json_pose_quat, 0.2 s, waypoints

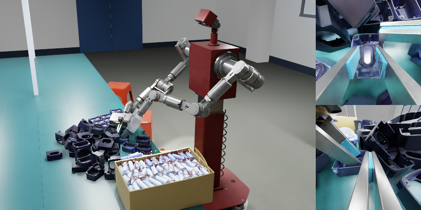R 575 -16 44, 46 86 -23, 88 -47 1, 0. L 555 24 31, 54 -18 -82, -31 -95 0, 29. Camera 943 1681 840, -32 -88 -34, -94 34 0
{"right": {"position": [0.575, -0.016, 0.044], "rotation": [0.317, -0.671, -0.404, -0.535], "gripper": 0.000}, "left": {"position": [0.555, 0.024, 0.031], "rotation": [0.046, 0.942, -0.153, 0.296], "gripper": 0.029}}

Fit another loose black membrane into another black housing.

{"right": {"rotation": [0.315, -0.673, -0.405, -0.533]}, "left": {"position": [0.555, 0.024, 0.027], "rotation": [0.047, 0.942, -0.154, 0.296], "gripper": 0.018}}
